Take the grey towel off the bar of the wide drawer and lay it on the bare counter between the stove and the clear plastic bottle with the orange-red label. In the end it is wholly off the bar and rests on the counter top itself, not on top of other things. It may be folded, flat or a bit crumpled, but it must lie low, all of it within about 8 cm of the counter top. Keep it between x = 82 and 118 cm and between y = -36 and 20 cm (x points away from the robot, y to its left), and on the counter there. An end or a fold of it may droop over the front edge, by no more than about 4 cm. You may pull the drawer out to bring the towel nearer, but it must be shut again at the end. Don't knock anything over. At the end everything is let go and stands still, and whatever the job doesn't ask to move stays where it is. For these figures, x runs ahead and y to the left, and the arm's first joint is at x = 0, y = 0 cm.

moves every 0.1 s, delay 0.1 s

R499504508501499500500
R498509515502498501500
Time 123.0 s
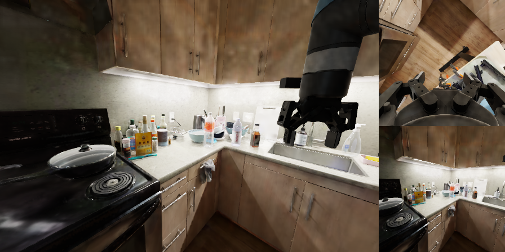C512 R571526325500600501600500493085

R496520534505494502500
R495531549507492503500
R493542567509489504500
R492550580511487505500
R491555588512485505500
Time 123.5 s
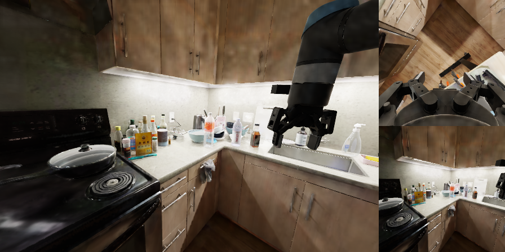C512 R569534338497600508600503501085

R491558593513485505500
R491560595513484505500
R491560596513484505500
R491561596513484505500
R491561596513484506500
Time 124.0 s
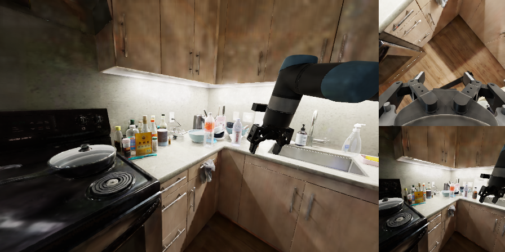C512 R566550367489597520598507518085

R491561596513484506500
R491562596513484506500
R491561596513484506500
R491561596514484506500
R490560596514484505500
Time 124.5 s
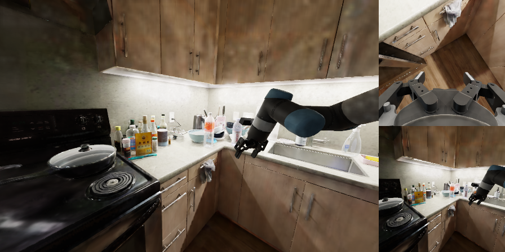C512 R564566394480593530594509533085

R490560596514484505500
R490560597514484505500
R490561597514484506500
R490561597513484506500
R491561596513484506500
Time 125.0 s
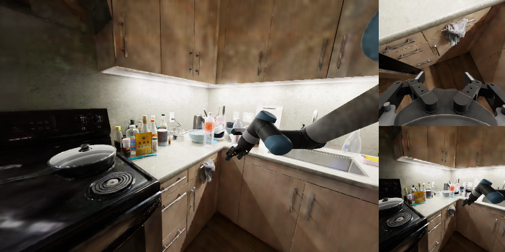C512 R561585426468586540585508552085

R491561596513484506500
R491561596514484506500
R491559593513484505500
R491557589513485505500
R492551578511487505500
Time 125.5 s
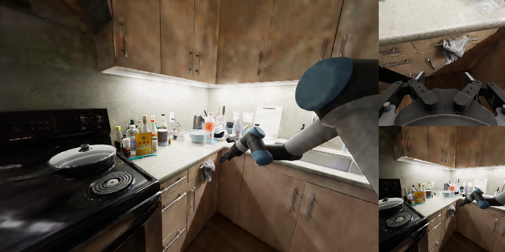C512 R558602455456577545575504566085

R493545569510488504500
R495537554508491503500
R497529541506493503500
R498520527504496502500
R500514516502497501500
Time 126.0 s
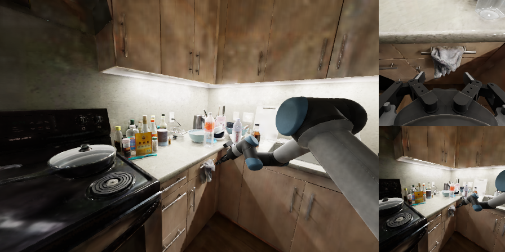C512 R556613473448571547568500574085

R500509508
R501506503
R501505501
R501505500
R501504499
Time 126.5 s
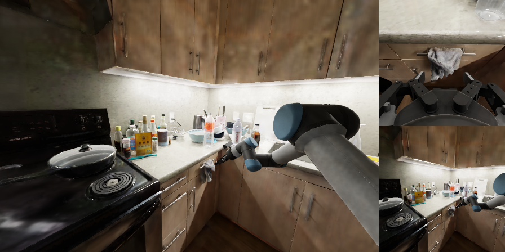C512 R556614475447570547566499575085

R501503499
R501502499
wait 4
R496506504
R492511508
R484522516
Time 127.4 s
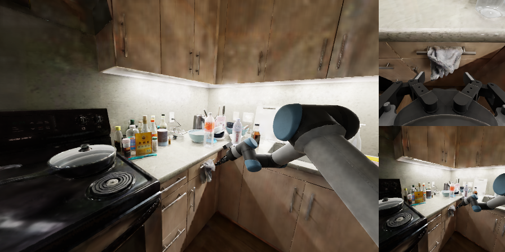C512 R556616476447571547566500575085

R477532523
R472538528
R468542531
R470540529
R472537527
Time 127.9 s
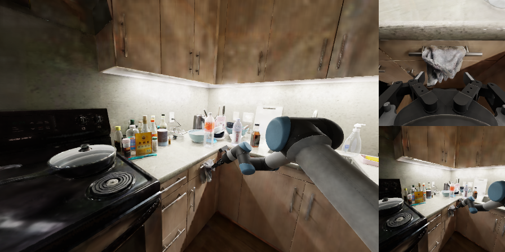C512 R549626483447571547566500575085

R477530522
R481524517
R486516512
R491509507
R494505504
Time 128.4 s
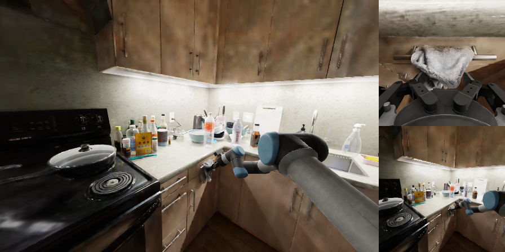C512 R544634488447571547566500575085

R496502502
R497501501
R497500501
R498499500
hold
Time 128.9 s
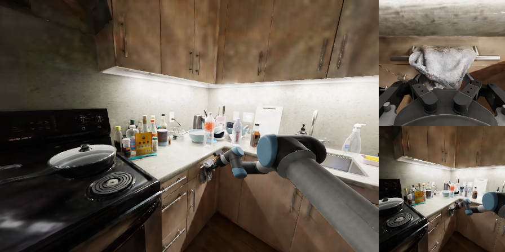C512 R543635489447571547566500575085

hold
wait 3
R500499500500500500460
R500499500500500500460
R500499501500500500460
hold
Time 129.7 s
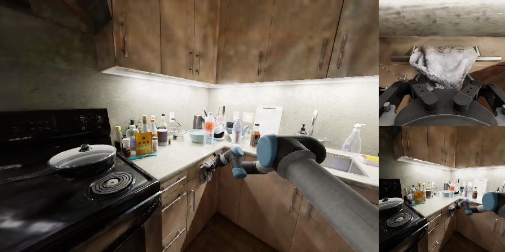C512 R543635489447571547566500575079

R500499501500500500460
R500499501500500500460
R500499501500500500460
R500499500500500500460
hold
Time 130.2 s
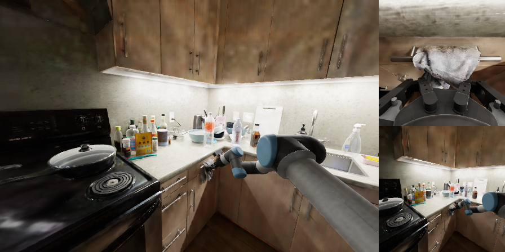C512 R543635489447571547566500575057

hold
hold
hold
R503491498
R506483495
R510468492
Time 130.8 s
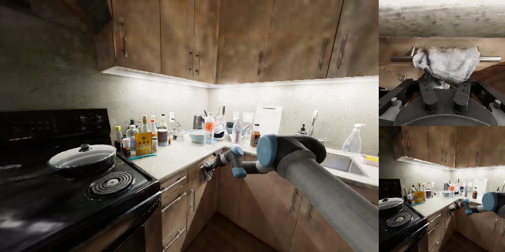C512 R543634489447571547566500575057

R514456489
R516446487
R516440486
R515431486
R513424487501500501490
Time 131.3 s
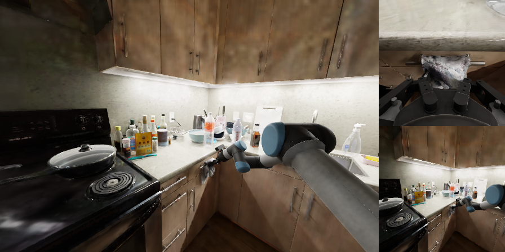C512 R546620485447571547566500575057

R510418488
R507413489501500502490
R506410490
R505409490502500502490
R504414491
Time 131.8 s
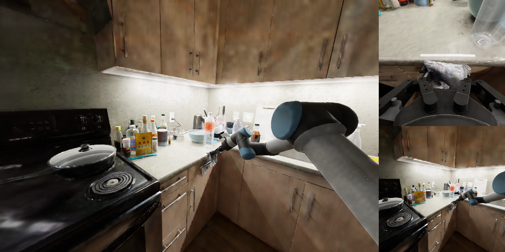C512 R548597482446570547566500575057

R504420492
R503435493
R503449495
R502466496
R502479498
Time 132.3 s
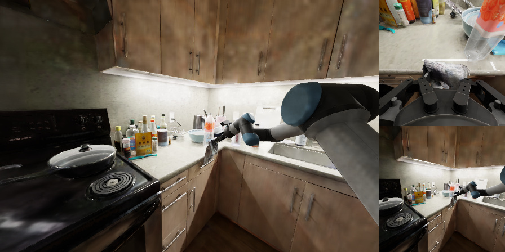C512 R549574480446569548566500575057

R502488499
R502494500
R502496501
R502497501
R501498501
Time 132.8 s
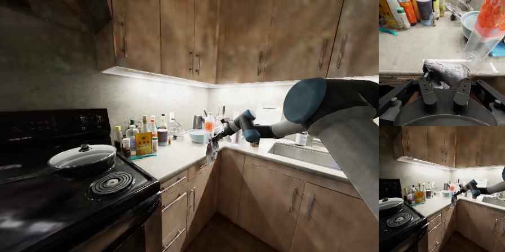C512 R549572480446569548566500575057

R501498501
hold
hold
hold
hold
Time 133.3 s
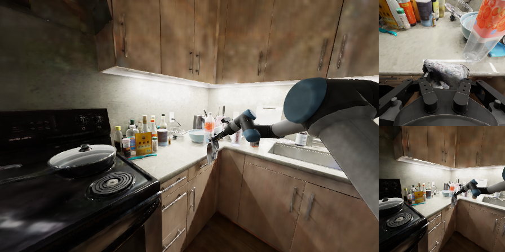C512 R550571480446569548566500575057

hold
R491498497
R483496494
R463490487500499501490
R446485481
R430481475501498501490
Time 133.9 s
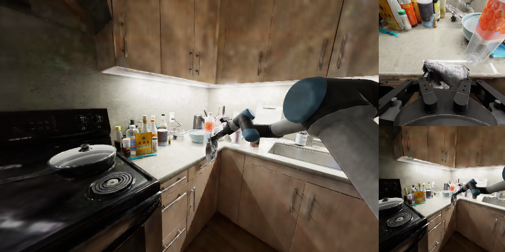C512 R545569478445568548566500575057

R419478471
R412481471501498501490
R408484473
R409491478501498501490
R410499483501498502490
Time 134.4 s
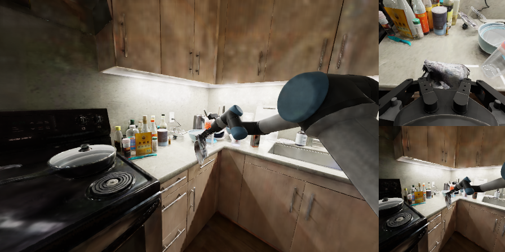C512 R523564471444568548565500576057

R413510489
R415519494501498502490
R418527499
R420533502502498502490
R427539504
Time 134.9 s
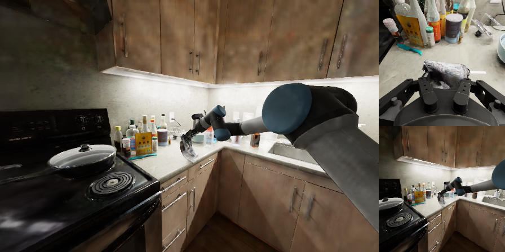C512 R495565469442566548563500577057

R434543506
R444547507
R452550508
R460554508
R467557508
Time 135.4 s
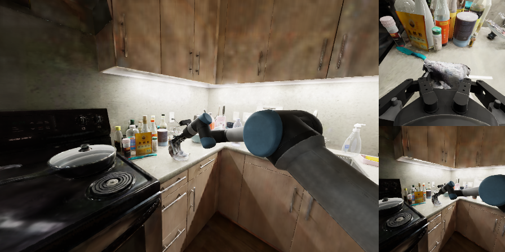C512 R477577472440564548563500578057

R472557508
R476555508
R481548506
R484542505
R489531502
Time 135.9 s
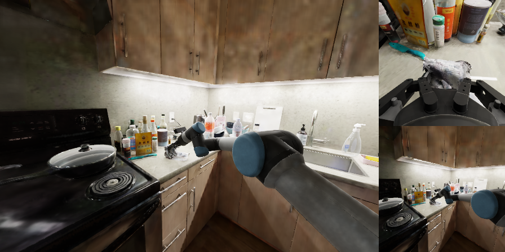C512 R470590475440564549563500578057

R493523501
R496517499
R497513498
R498512498
R498511498
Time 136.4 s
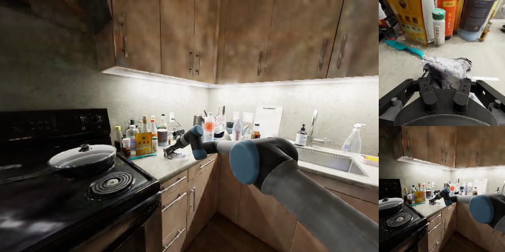C512 R469593476440564549563500578057

R498511498
R499511497
R499511497
R499511497
R499511497
R499511497
R499511497
R500511497
R500511497498500499528
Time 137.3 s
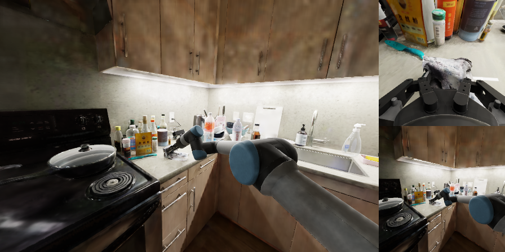C512 R468593476440563549563499578057

R500511497498500499528
R500511497498500499528
R500511497499500499528
R499510497499500499525
R500508498499500500509
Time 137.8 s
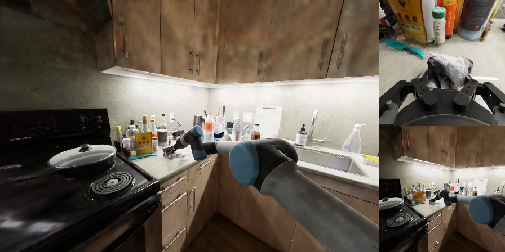C512 R468594475440564548563500578085

R500505498
R500502499
hold
hold
R500497501
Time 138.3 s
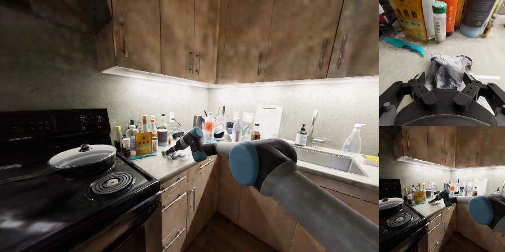C512 R468596475440565548563500578085

R500497501
R500497501
R504490497
R508483494500500499500
R518466486499500498500
